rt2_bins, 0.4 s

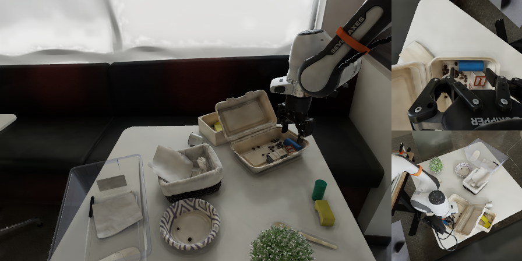R 505 -267 55, 0 0 -100, -91 41 0, 70. Camera 275 467 581, 56 -61 -56, -77 -64 -8

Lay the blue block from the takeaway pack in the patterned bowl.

0 128 128 118 129 128 127 53
